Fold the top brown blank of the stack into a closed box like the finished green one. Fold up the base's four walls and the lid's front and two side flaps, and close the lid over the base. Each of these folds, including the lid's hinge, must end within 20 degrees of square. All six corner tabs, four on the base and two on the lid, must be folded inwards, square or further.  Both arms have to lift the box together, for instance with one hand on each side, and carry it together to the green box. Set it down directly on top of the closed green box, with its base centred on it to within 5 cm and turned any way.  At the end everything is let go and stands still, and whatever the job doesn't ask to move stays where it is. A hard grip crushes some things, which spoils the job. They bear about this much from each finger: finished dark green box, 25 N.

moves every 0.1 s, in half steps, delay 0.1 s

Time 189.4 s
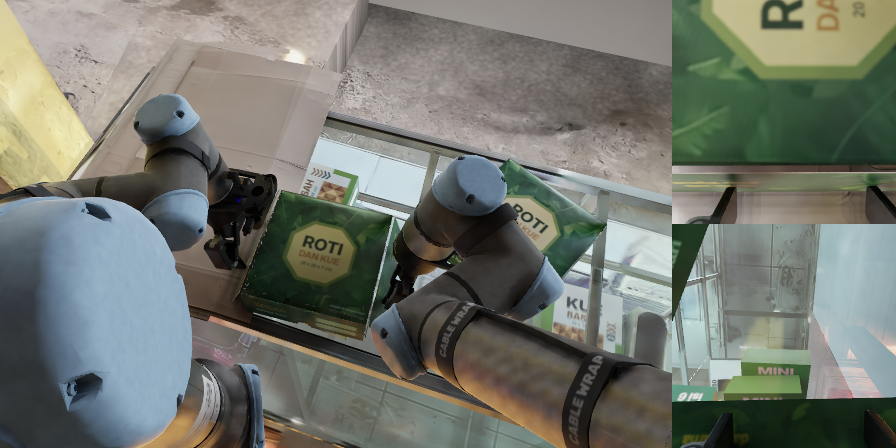C559 R524699338480598506473500404088 L464699354521598495474500403087

R492512502 L509512496
R492512502 L509512496
R492510502 L507512496
R492510502 L507510496
R495508503 L505510497
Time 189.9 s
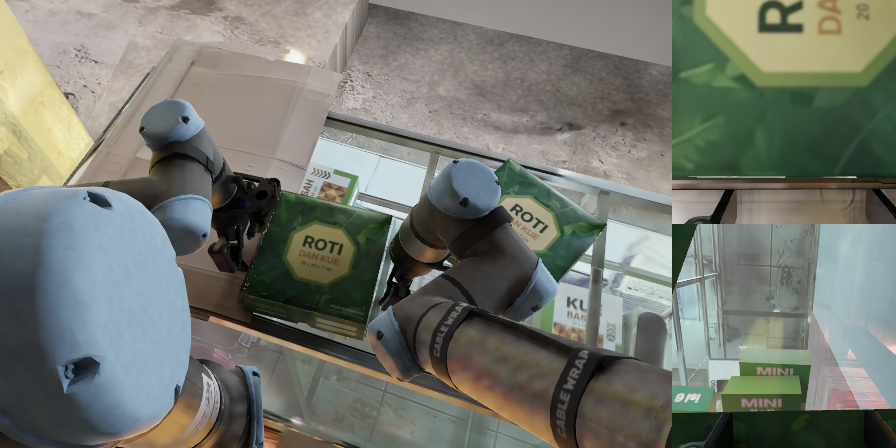C559 R523701338480598505473500404088 L466700354521598495474500403087

R495508503 L506508499
R495506503 L506508499
R495506503 L505508497
R495506503 L505508497
R493506504 L505508497
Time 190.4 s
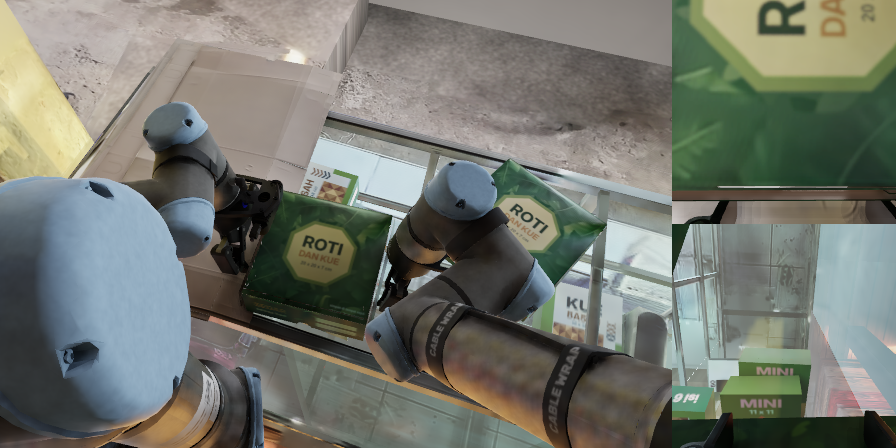C559 R522702338480598505473500404088 L466701353521598495474500403087

R492506502 L507508496
R492506502 L507508496
R494506501 L507508496
R495506503 L505506497
R496504502 L504504498
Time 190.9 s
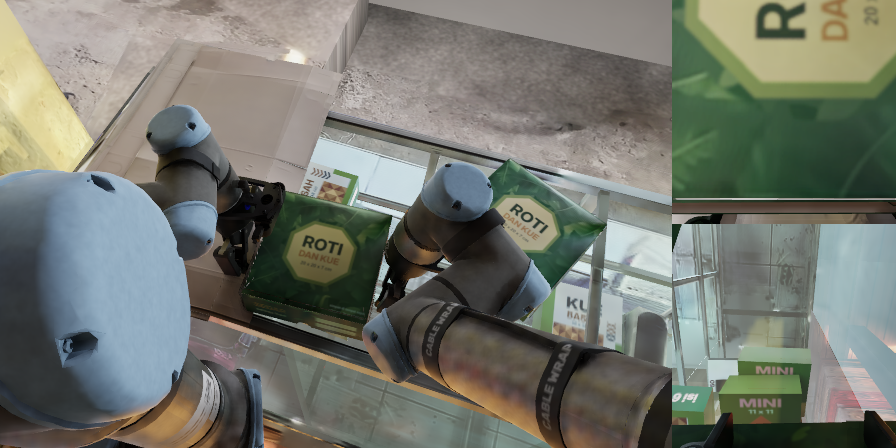C559 R521703338480598505473500404088 L467702353521598495474500403087

R496502502 L504504498
hold
hold
hold
hold
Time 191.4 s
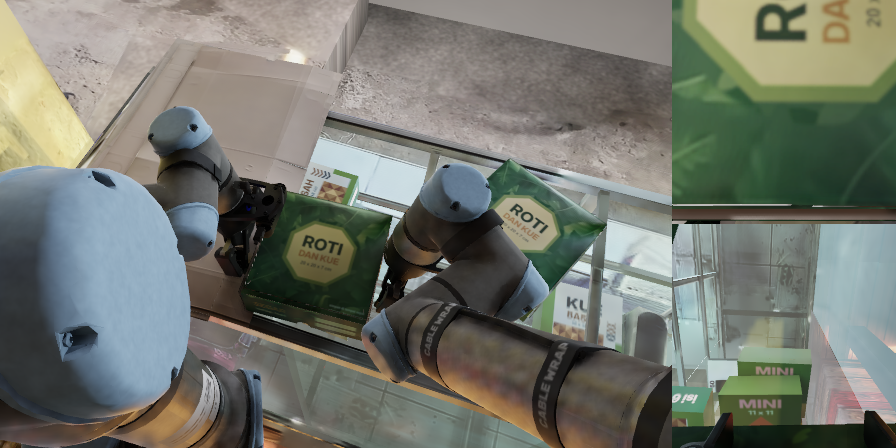C559 R521704339480598505473500404088 L468703353521598495474500403087

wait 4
L501498497
R496496502500498500500
R496490502 L501492497
R496482502 L501484497
R496468502 L502470499
R496456502 L502458499
R496460502 L502464499
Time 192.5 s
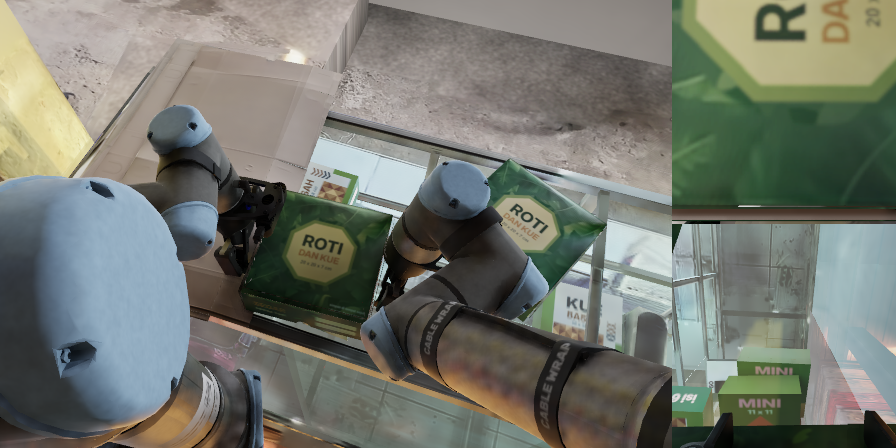C559 R521703338480598505474500404088 L468701353521598495474500403087

R496470502 L502472499
R496480502 L502484499
R496488502 L502490499
R496490502 L502494499
R498492501
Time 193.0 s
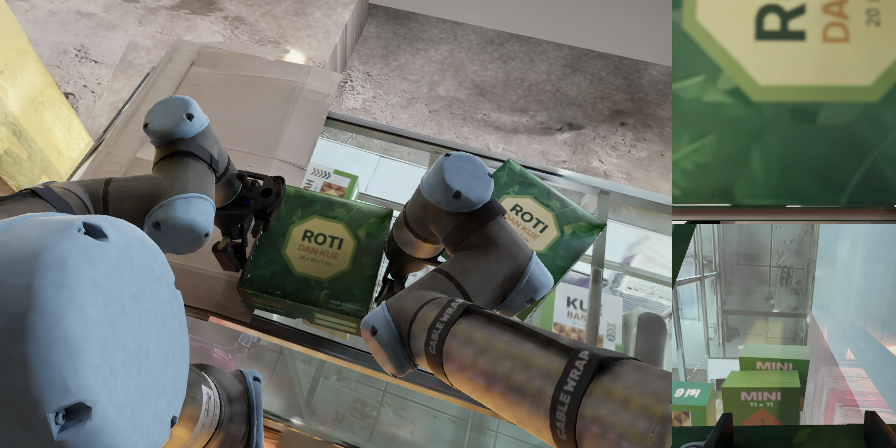C559 R521699339480598505474500403088 L468698353521598495474500403087

R498494501
R496494502
R496494502
R496496502
R501460502 L504462500
R504424503 L507426501
R514394502 L520398504500504500500
R525378501501504502500 L530382507
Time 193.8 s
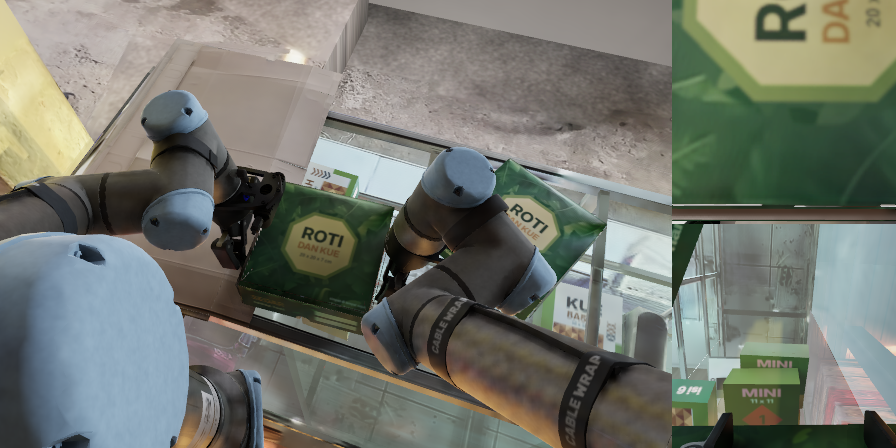C559 R521695339480598505474500403088 L468694353521598495474500403087

R533396499 L538400510500508500500
R535420498501508502500 L543422510500508500500
R537442497501508502500 L544444512500508500500
R537458497501508502500 L544458512500508500500
R537464497500508500500 L544466512500508500500
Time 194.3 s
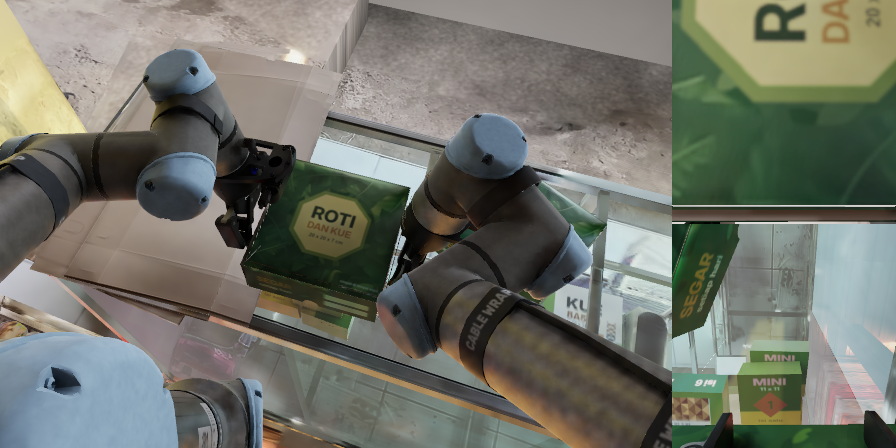C559 R526682339480598506471500404088 L473681355520598494471500404087

R532470497500508500500 L541474511500508500500
R534478496500508500500 L541482511500508500500
R535486498500508500500 L543488510500508500500
R537492497501508502500 L546494511499508498500
R538496496501508502500 L548498512499508498500
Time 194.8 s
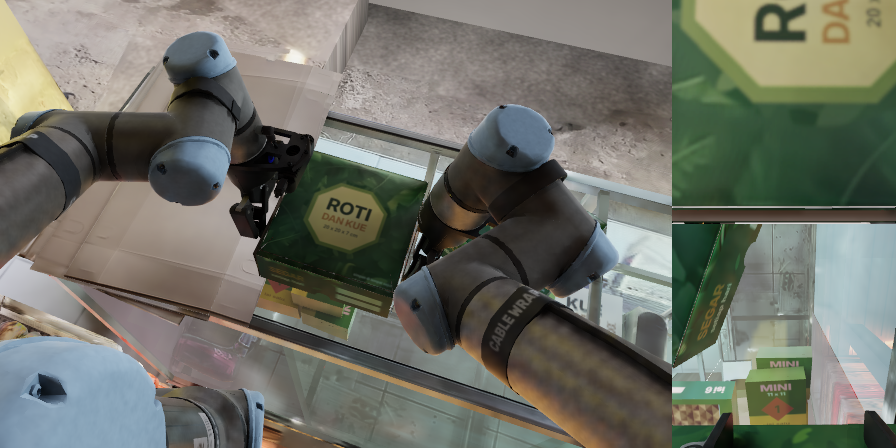C559 R531678338481598506467500406088 L479677356520598493467500406087

R541498497501508502500 L550498511499508498500
R541498497501508502500 L551500512499508498500
R538498499501508502500 L546500511502508499500
R538498499500508500500 L546500511502508499500
R538498499500508500500 L547500512502508499500
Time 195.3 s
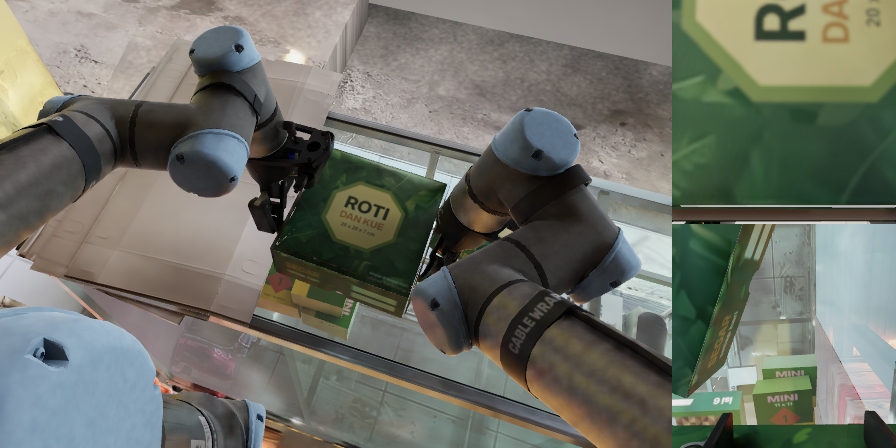C559 R537678338481598507463500407088 L486677358520598492463500407087

R538498499500508500500 L548500512500508500500
R539498498500508500500 L548500512500508500500
R539498498501508502500 L550500511500508500500
R541498497501508502500 L550500511499508498500
R537498497501506502500 L547498510499508498500
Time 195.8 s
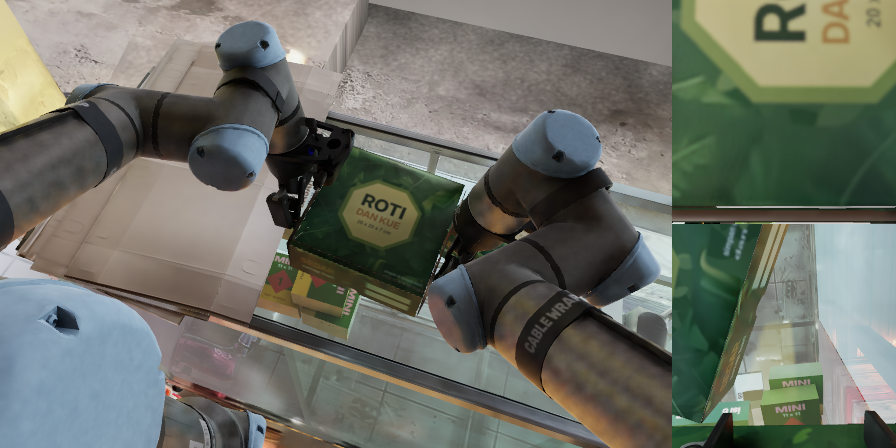C559 R543679338481598508459500409088 L493678360519598492459500409087

R537496497501506502500 L547498512499508498500
R537498497501506502500 L548498512499508498500
R538498499500508500500 L548500512500508500500
R539498498500508500500 L548500512500508500500
R539498498500508500500 L551500512500508500500
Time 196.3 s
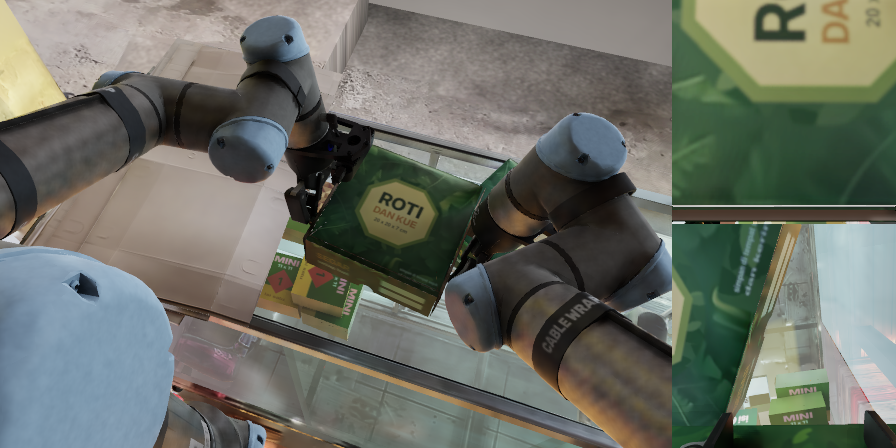C559 R549679337481598509456499410088 L500678362519598491456500410087

R539498498500508500500 L551500512500508500500
R537498497501508502500 L548500512500508500500
R537498497503506501500 L547500510500508500500
R537498497503506501500 L547498510500508500500
R538498499503506501500 L548498512500508500500
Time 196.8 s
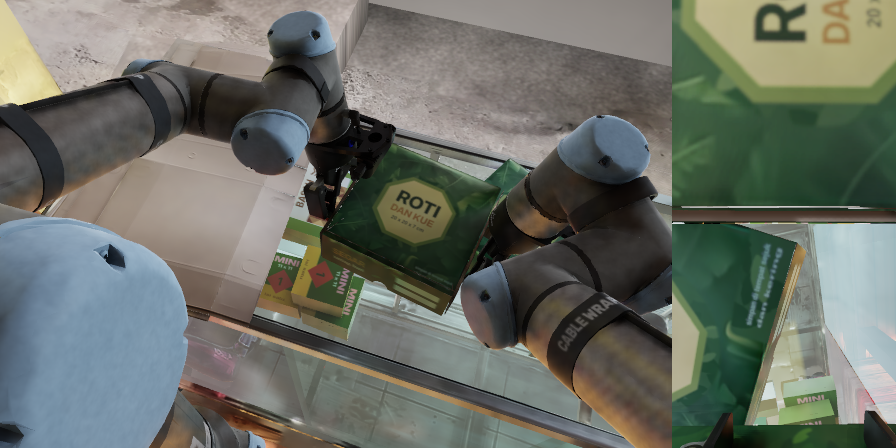C559 R555679337482598509452500412088 L507678363518598490452500412087

R538498499500508500500 L548498512499508498500
R539498498500508500500 L550498511499508498500
R539498498500508500500 L550500511499508498500
R537500497500508500500 L549500509499508498500
R537500497500508500500 L547500510500508500500
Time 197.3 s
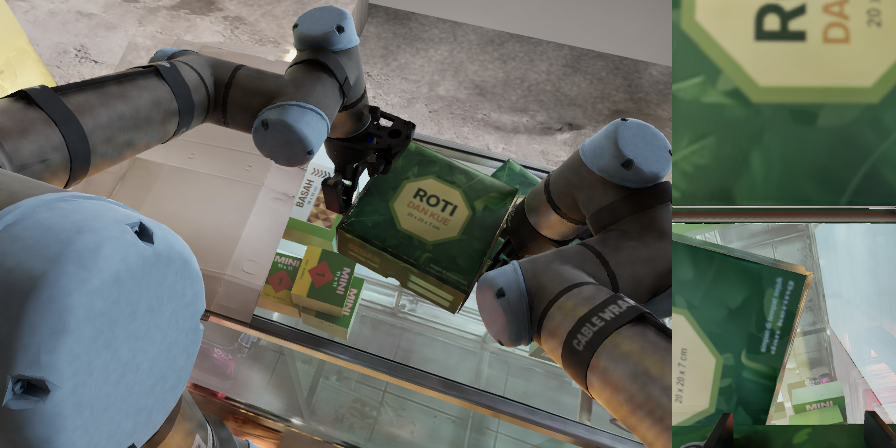C559 R561679337482598510449500414088 L513678365518598489448500414087

R537500497501508502500 L550500511500508500500
R538500499501508502500 L550500511500508500500
R538498499501508502500 L550500511500508500500
R538498499501506502500 L550500511500508500500
R538498499501506502500 L550500511499508498500
